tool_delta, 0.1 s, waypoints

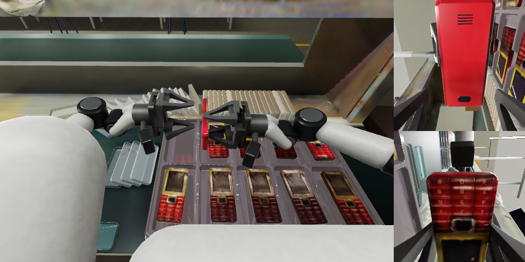R 26 325 335, -100 0 3, 0 -100 1, 55. L -18 321 365, 100 0 -2, 0 100 1, 71. Base. Camera 500, 0 72 70, 100 0 0

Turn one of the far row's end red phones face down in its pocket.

R502500501499499500490 L501499502499499501501 B500500500
